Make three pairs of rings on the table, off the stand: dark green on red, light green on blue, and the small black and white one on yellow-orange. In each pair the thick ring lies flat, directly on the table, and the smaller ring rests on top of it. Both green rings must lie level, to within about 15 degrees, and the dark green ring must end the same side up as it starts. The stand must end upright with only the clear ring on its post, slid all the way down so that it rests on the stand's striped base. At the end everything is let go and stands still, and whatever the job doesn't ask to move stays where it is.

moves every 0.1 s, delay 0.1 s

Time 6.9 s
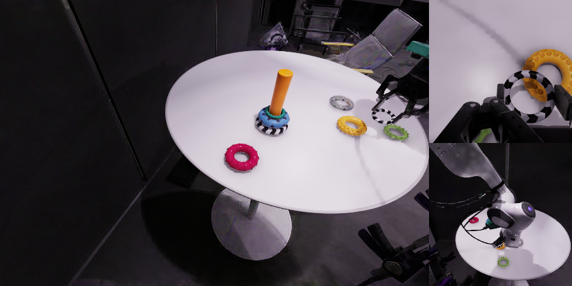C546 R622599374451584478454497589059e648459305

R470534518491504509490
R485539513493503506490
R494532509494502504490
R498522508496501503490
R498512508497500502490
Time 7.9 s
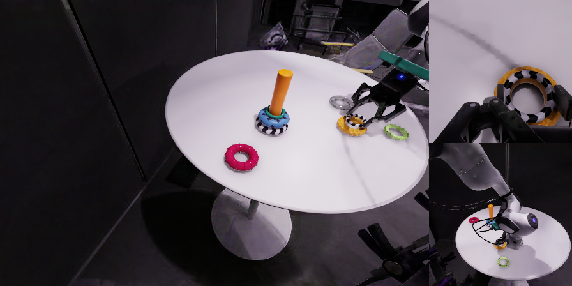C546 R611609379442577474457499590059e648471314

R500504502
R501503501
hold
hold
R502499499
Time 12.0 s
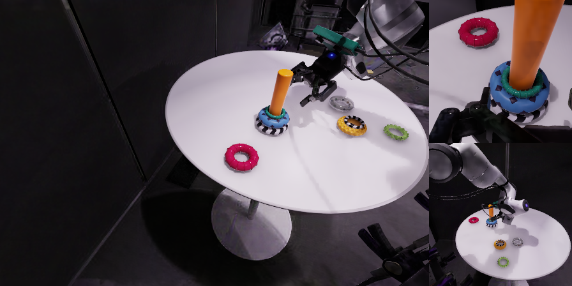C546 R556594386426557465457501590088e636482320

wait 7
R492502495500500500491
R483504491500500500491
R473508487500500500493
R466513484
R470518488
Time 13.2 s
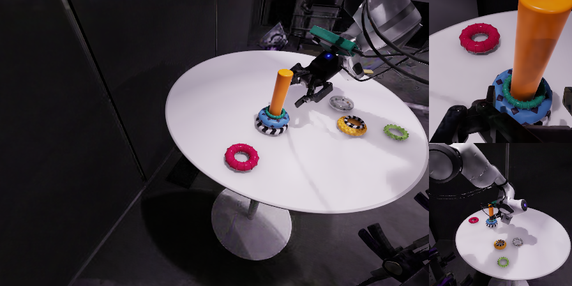C546 R552593384426556463456501590078e635482319

R477522492
R487522497
R495521501
R498517504
R498514505
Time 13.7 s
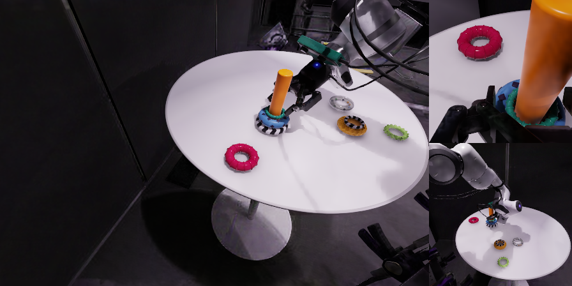C546 R545598379426556463456502590078e632484320

R497511506
R497509507
R497508507
R497507507
R497507507
R497507507
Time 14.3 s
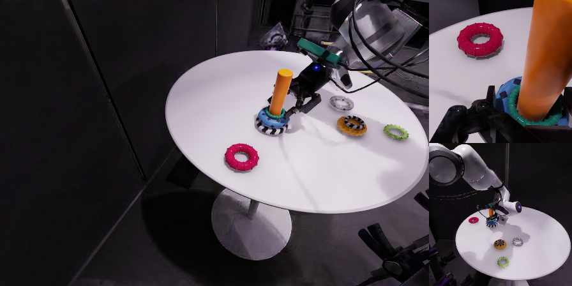C546 R546600379426557463456502590078e631485320

R497507505
R497505503
R497503502
R497501501
hold
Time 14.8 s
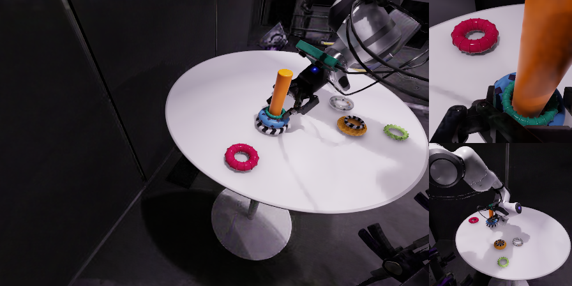C546 R545602381426557465457501590078e631486320

hold
hold
hold
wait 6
R502499499500500500466
R502499499500500500466
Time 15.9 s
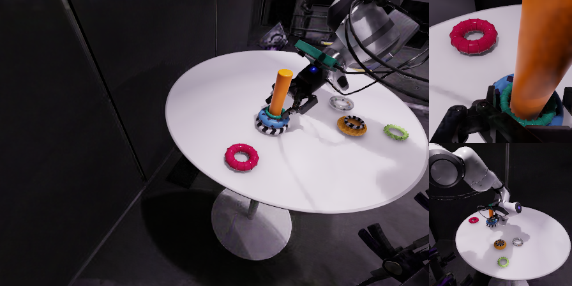C546 R544601381426557465457500590077e631486320

R502499499500500500469
R502499499500500500480
R502499499500500500482
R501499499500500500482
R502486496500500500482
R502473494
R501451495
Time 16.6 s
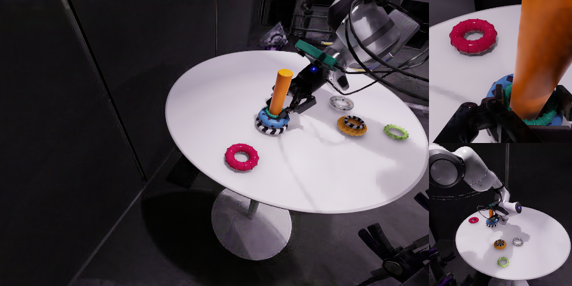C546 R545601381426557465457500590063e631485320

R500433495
R500420494
R501415493
R502416490
R503420488497500498490
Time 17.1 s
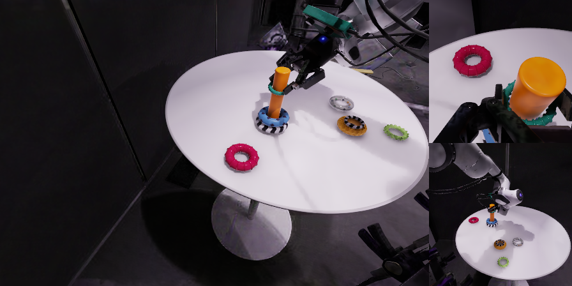C546 R543578383425557467458497591063e632473314

R496434477497501498490
R488448467497502498490
R473476448497505498490
R461498434497507498490
R456525427498509497490
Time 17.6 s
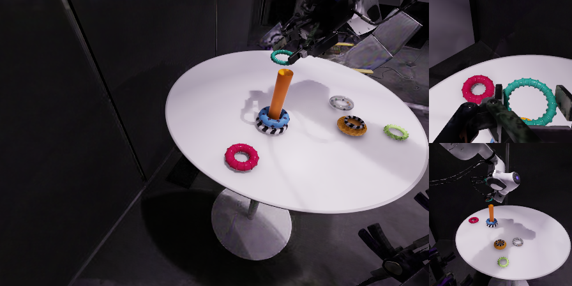C546 R538557377423556468460498592063e633460304

R456541425499509497490
R463556433500507497490
R470565442500506497490
R478573457501505498490
R480581469501504499490
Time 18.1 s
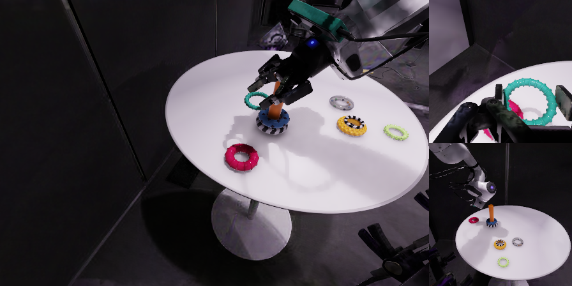C546 R522574351422557475470501595063e626458299

R484580481
R486576490
R487558499
R486542506501501502490
R486526509
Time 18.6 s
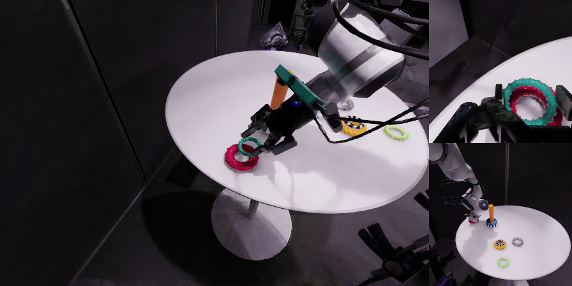C546 R520601342423559477472502596063e620470307

R487516509
R488507507
R489503506
R490501504
R490501504
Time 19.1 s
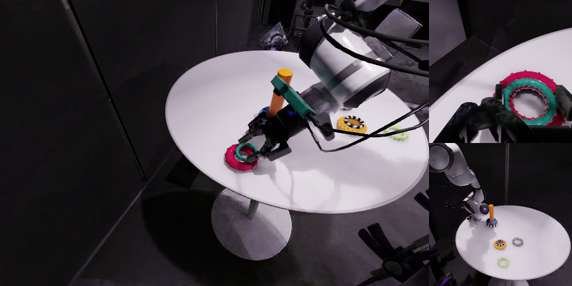C546 R519607343422558477473501596063e619475310

R490501503
R491502502
R492502502
R494502501
R497502501
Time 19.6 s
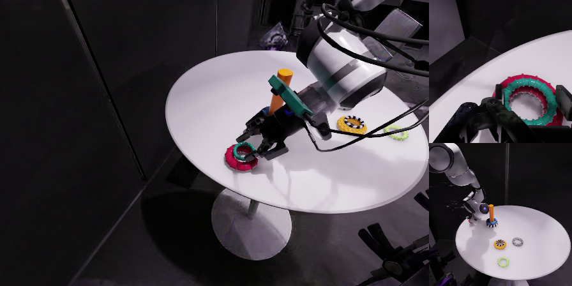C546 R517607344422558478473500596063e618476310

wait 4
R501498500
R501498500
R501498500
hold
hold
hold
R501498500500500500516
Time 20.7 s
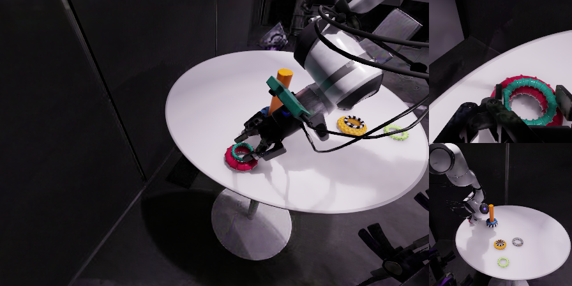C546 R516607344421558478473500596063e618477311

R501498500500500500516
R501498499500500500516
R500498499500500500508
R501486498
R502475498
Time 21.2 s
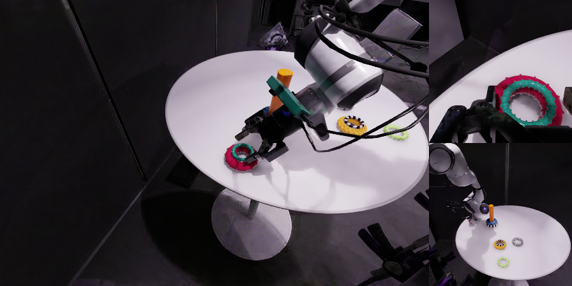C546 R516607345421558478473500596079e618476310

R516469493502498497460
R530467485504496494460
R549476479509493490461
R564486476513490486471
R569494481517487485481
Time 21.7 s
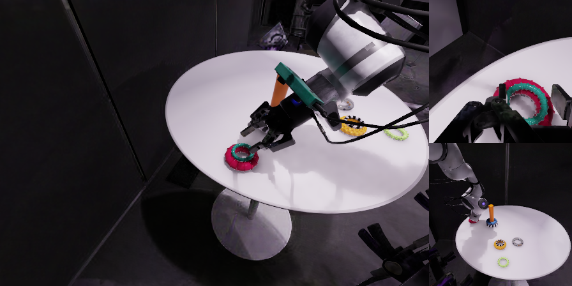C546 R522599344424562480470494595051e621468306

R568499487520486485491
R562500497522484487500
R557500503523483489500
R551500509524482491500
R548500514525482493500
